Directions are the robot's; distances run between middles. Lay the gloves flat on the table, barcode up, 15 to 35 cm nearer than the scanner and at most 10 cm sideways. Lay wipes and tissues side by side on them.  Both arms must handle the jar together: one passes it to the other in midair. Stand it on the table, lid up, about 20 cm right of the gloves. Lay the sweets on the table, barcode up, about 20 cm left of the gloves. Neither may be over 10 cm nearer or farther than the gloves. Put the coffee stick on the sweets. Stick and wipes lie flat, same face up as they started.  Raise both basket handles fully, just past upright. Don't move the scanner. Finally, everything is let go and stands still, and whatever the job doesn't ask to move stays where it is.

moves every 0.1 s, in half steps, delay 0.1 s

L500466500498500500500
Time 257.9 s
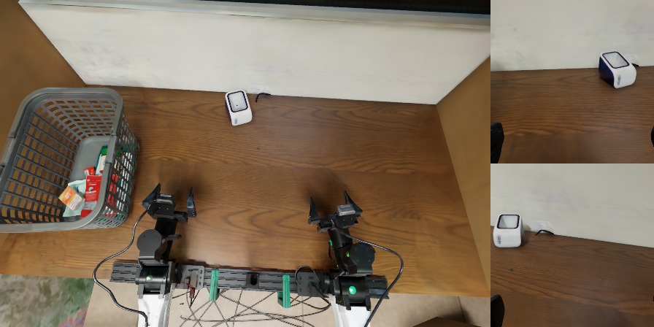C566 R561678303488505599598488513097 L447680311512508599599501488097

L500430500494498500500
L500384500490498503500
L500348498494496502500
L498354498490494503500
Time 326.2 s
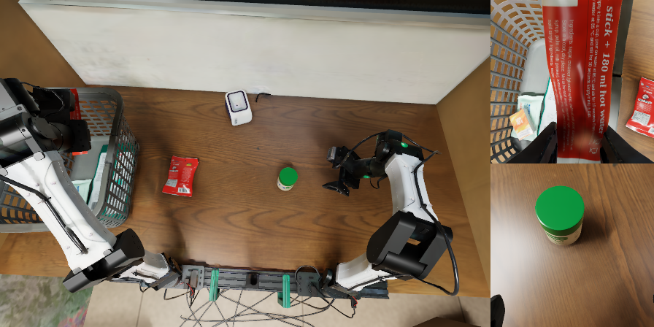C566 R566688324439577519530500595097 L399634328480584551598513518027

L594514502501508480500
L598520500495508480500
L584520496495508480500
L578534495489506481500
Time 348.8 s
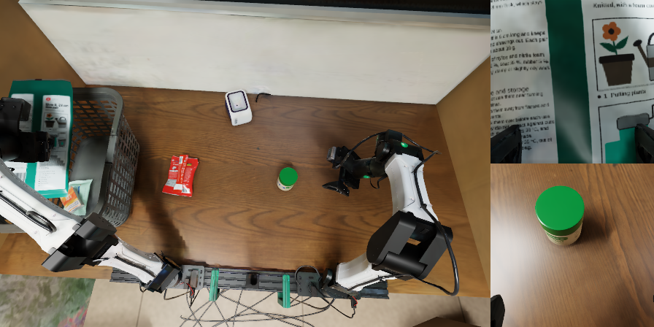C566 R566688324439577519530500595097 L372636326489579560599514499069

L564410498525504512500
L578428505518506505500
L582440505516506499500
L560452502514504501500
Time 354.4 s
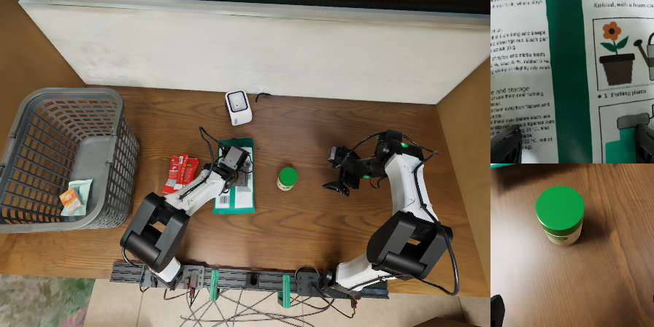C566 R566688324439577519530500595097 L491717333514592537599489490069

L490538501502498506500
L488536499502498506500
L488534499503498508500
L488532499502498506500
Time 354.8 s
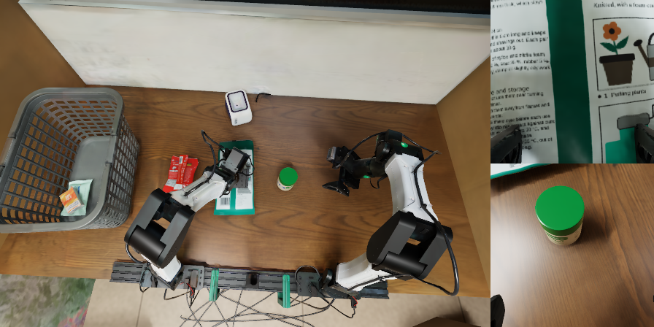C566 R566688324439577519530500595097 L491721333514592537599489490069

L490532499502498506500
L488532499500498506500
L488528499500500506500
L488520499502500506500
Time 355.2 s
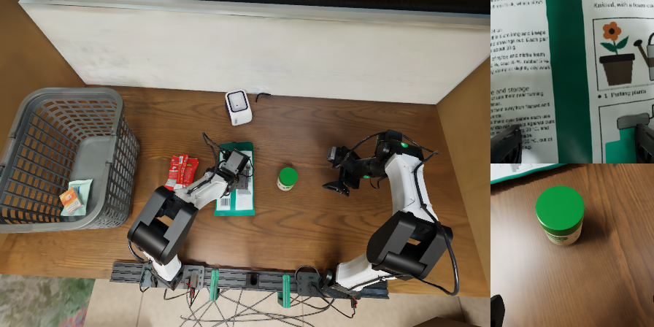C566 R566688324439577519530500595097 L491723333513592537599489491069

L490516501502500506500
L490514501502500506500
L490514501502500506500
L490512501504500506500
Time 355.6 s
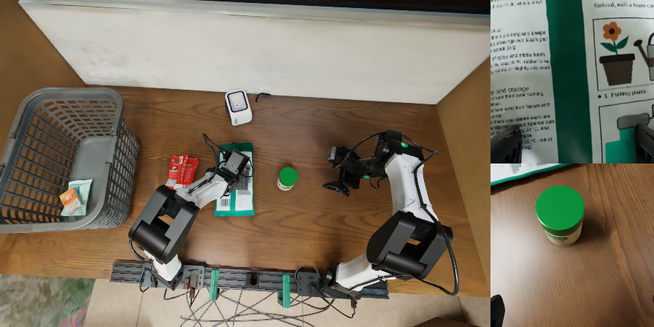C566 R566688324439577519530500595097 L491724332513592537599490491069

L490512499
L492508499
L496504500
hold
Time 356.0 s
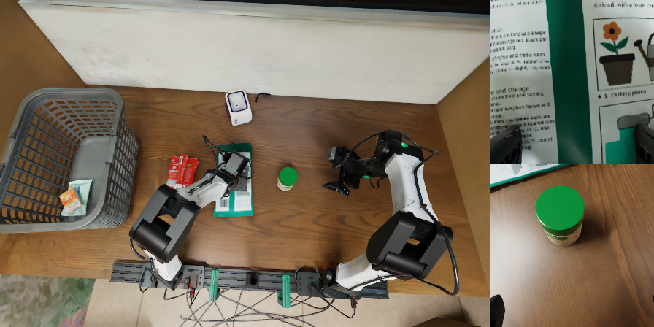C566 R566688324439577519530500595097 L490726332511592538599492491069

hold
hold
L500500498500500500529
L500500498498500500529
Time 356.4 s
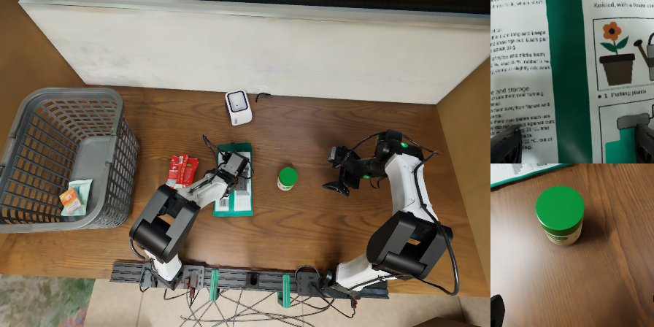C566 R566688324439577519530500595097 L490726333511592538599492491076

L500502498498500498515
hold
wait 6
L502466498
L502432500
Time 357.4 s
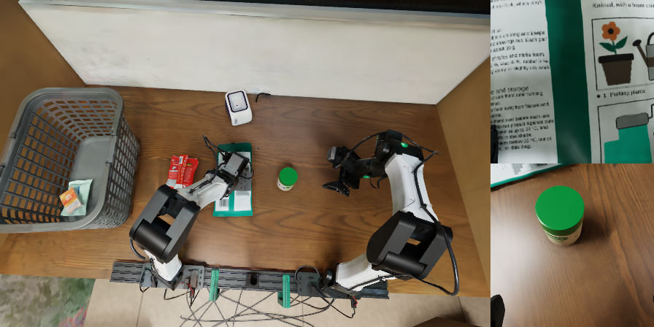C566 R566688324439577519530500595097 L490726332510592538599493491097

L496394506504498498500
L500354530515496491500
L483326541521490491500
L485366541521492491500
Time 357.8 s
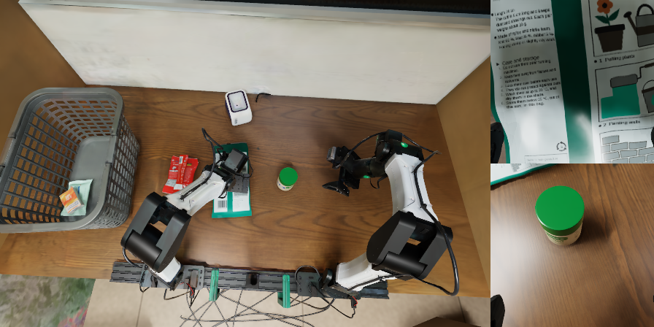C566 R566688324439577519530500595097 L486716327505595529600497492097

L470370534520490493500
L453366523512488497500
L440338526514486497500
L466362536522490493500
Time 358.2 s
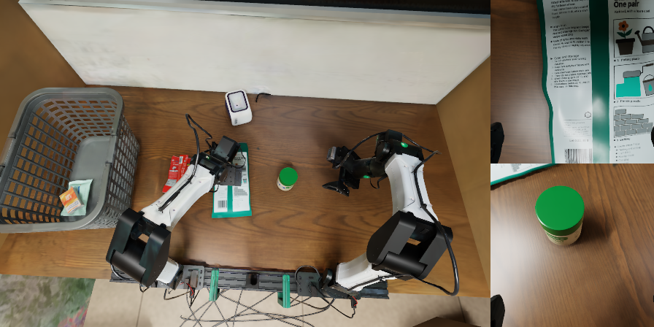C566 R566688324439577519530500595097 L478701327502596527600499498097

L464366530522492493500
L449366515514490497500
L429348517516488499500
L425334521522488497500
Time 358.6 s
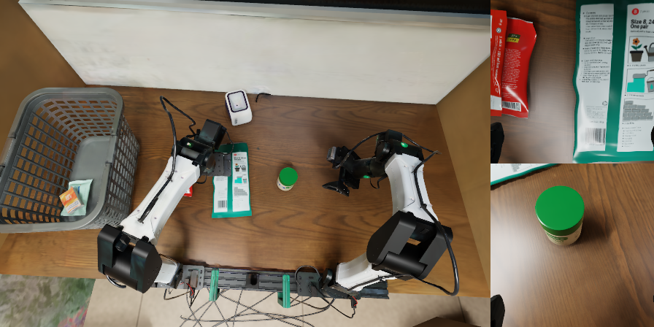C566 R566688324439577519530500595097 L469685328499596527600500505097

L417344516520488499500
L411356512518488501500
L404370508516488501500
L402386508514490503500
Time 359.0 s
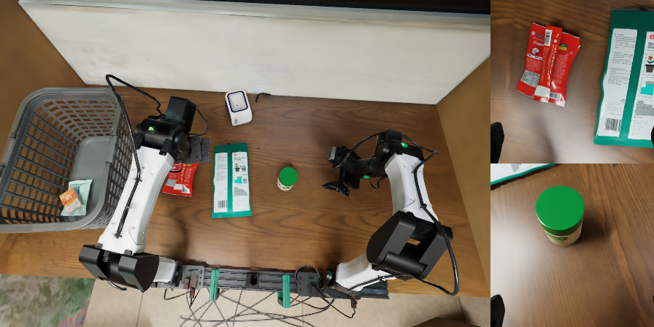C566 R566688324439577519530500595097 L454663329495596529599501515097

L408412508514492503500
L418432509514496503500
L424438503514498503500
L452452505512500503500
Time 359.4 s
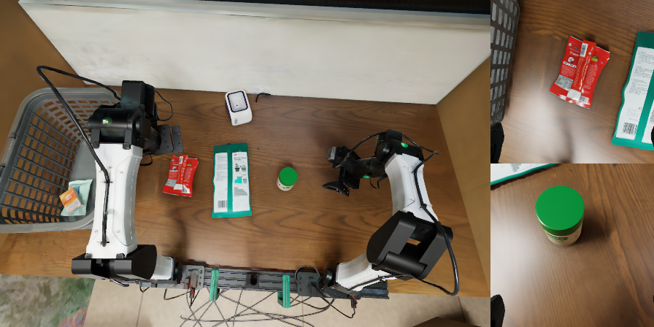C566 R566688324439577519530500595097 L438651329491594532597501523097

L450456503514500505500
L440456502514498505500
L420450499516494507500
L442456500516498505500
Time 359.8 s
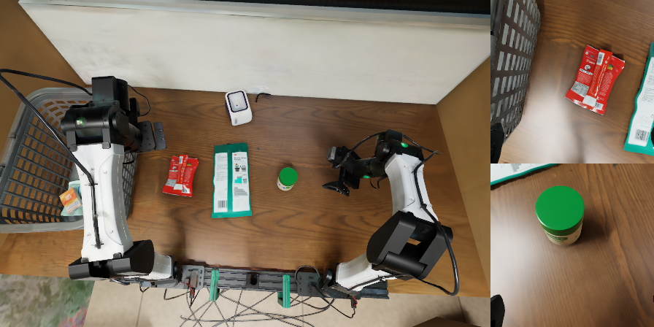C566 R566688324439577519530500595097 L428647329489593535597502526097

L444462498514498507500
L436464498515498509500
L418458499519494511500
L438460502517498509500
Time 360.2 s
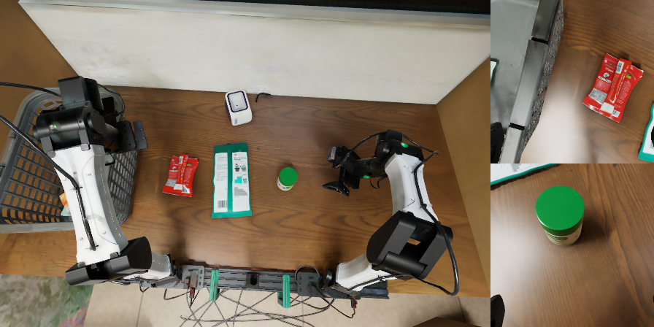C566 R566688324439577519530500595097 L417645328485592537595503530097

L438466500513498509500
L432472500509498509500
L420476497509494509500
L417484493507494510500
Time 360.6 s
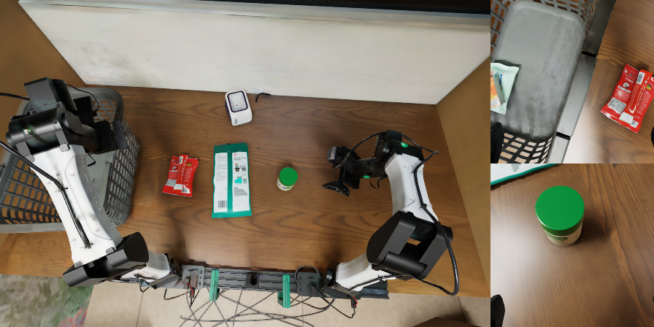C566 R566688324439577519530500595097 L405643327481591538594506535097

L417488491505494510500
L427488493505496510500
L431498493500496506500
L431506489496494502500
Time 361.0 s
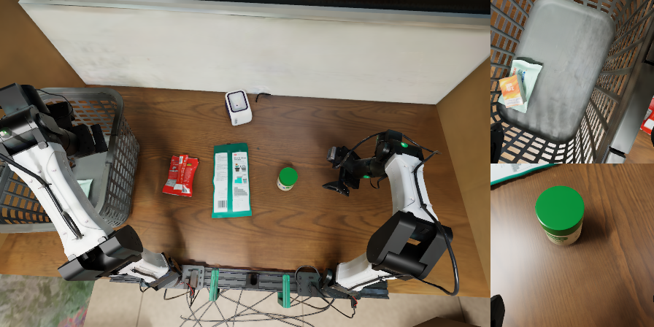C566 R566688324439577519530500595097 L392646324477591534592508539097

L437508488494494500500
L441520484494494500500
L443526482496494500500
L447528479496492500500
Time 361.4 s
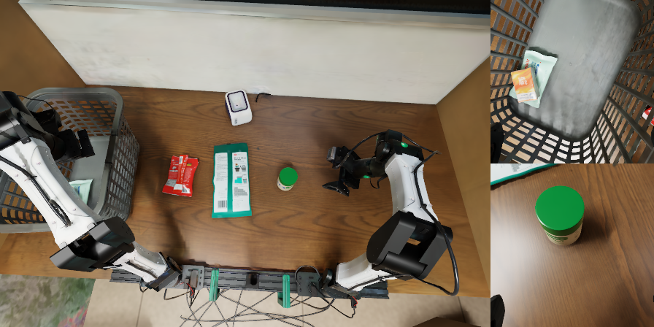C566 R566688324439577519530500595097 L382651322478594527590509543097

L453548479494492500500
L455562481496492502500
L456566473498492504500
L472530472500494506500
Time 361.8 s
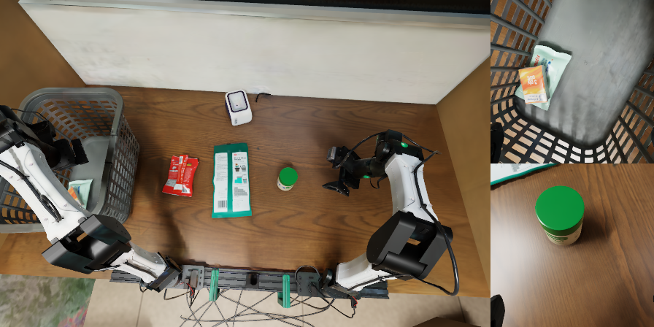C566 R566688324439577519530500595097 L373663319478595522588509547097

L478516469503494510500
L474516474507494514500
L470534466505490512500
L476526468503492510500
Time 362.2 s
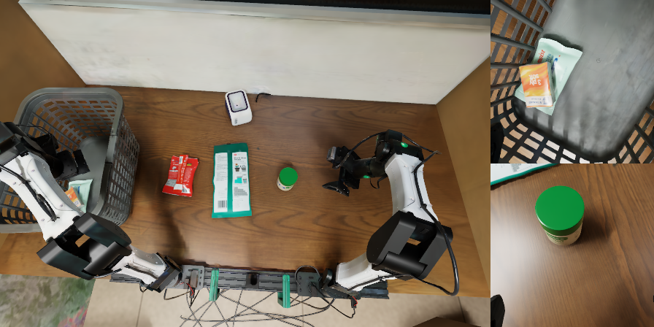C566 R566688324439577519530500595097 L369674316477595521586510550097

L476526468501492510500
L470528470503492514500
L466534466503490514500
L472524470501492510500
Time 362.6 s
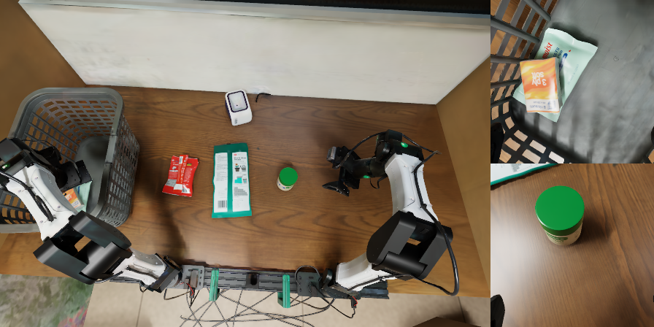C566 R566688324439577519530500595097 L365685313476595520584510553097

L476516472501492510500
L473510480503494512500
L476514478501494510500
L479508481501494510500
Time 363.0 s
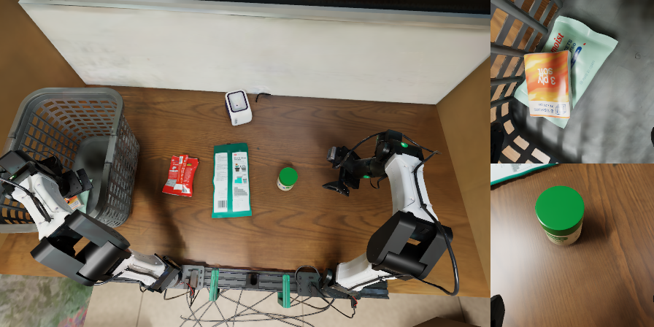C566 R566688324439577519530500595097 L362692309474595518582511556097

L481504483501496510500
L481502485501496508500
L481500487501496508500
L481500489501496508500
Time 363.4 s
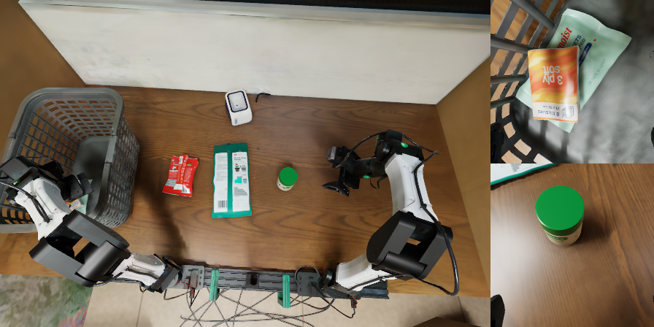C566 R566688324439577519530500595097 L361696308473595518581512557097

L483504489500496506500
L483506487498496506500
L485504489498496506500
L487500491498496506500
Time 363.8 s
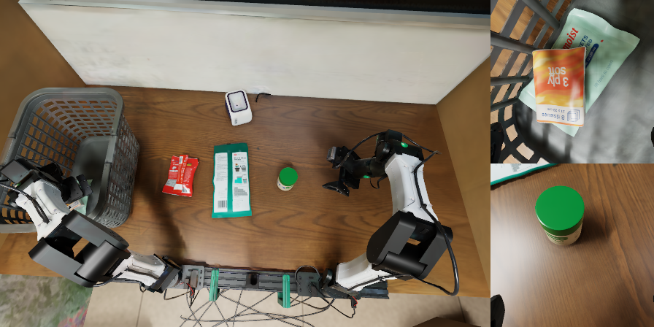C566 R566688324439577519530500595097 L359697307471594518581513558097

L487498493
L487496493
L487496493
L489494493
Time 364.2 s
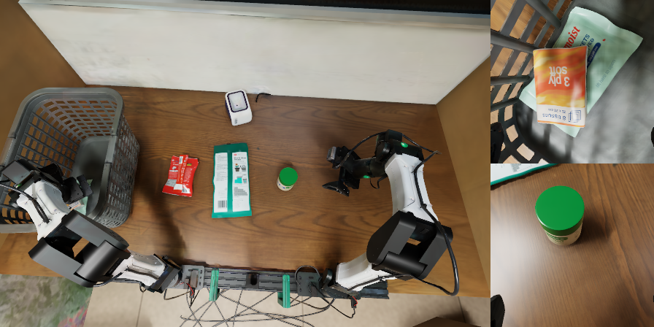C566 R566688324439577519530500595097 L359698307471594518580514558097

L492496495
L494496496
L496496498
L498496498
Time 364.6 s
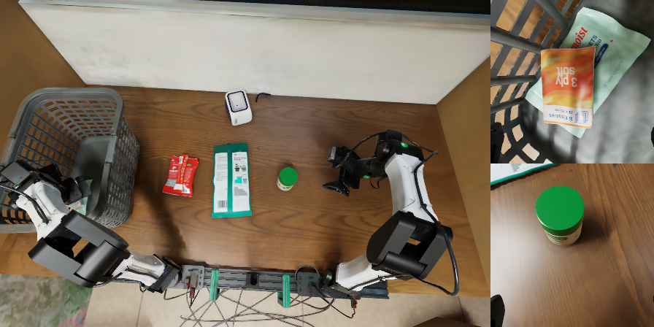C566 R566688324439577519530500595097 L358698306469594517579515559097

hold
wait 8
L500496502502500500495
L500496502502500500495
L500498502500500500492
